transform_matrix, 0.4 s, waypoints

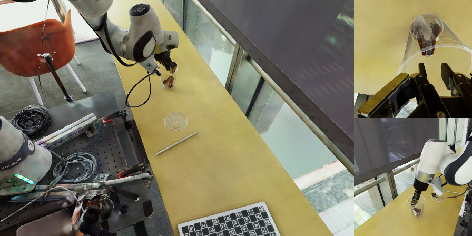R 597 270 95, 32 12 -94, -35 94 0, 29. Camera 356 -457 756, 21 56 -80, 94 -35 0
matrix: -0.880 -0.350 0.321 0.597 -0.328 0.937 0.124 0.270 -0.344 0.004 -0.939 0.095; gripper: 0.029

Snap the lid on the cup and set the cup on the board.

matrix: -0.843 -0.484 0.235 0.593 -0.489 0.871 0.040 0.260 -0.225 -0.081 -0.971 0.178
